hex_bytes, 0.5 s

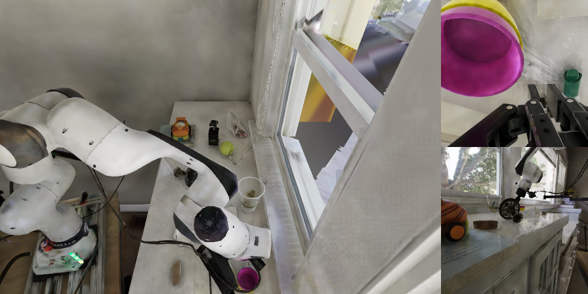R 101 731 343, 35 90 24, -56 0 83, 16. Camera 753, 0 66 75, 100 0 0

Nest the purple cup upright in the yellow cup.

81487C805800800800946
